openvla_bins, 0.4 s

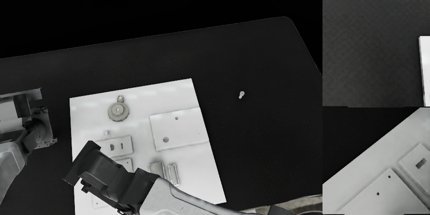R -122 203 702, -50 11 86, 49 -78 39, 13. L -317 84 792, -12 -15 98, 98 -18 9, 11. Camera 763, 0 -46 -89

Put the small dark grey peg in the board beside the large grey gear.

126 128 131 128 128 128 0 128 128 128 128 128 128 0
